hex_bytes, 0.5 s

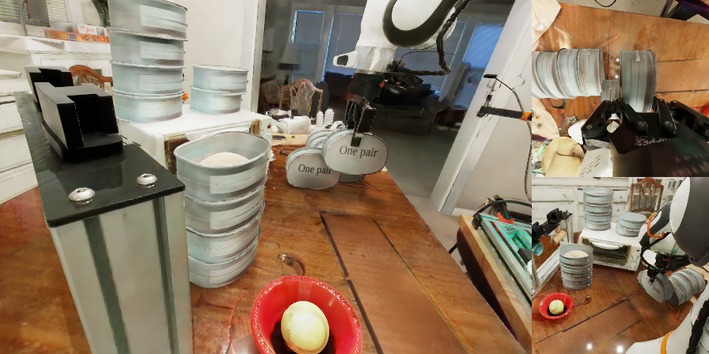R 249 185 658, 0 100 -1, -1 -1 -100, 56. Camera 363, 4 44 90, 100 -10 0

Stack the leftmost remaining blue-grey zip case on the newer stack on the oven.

7FA7FE7FE800800800D05
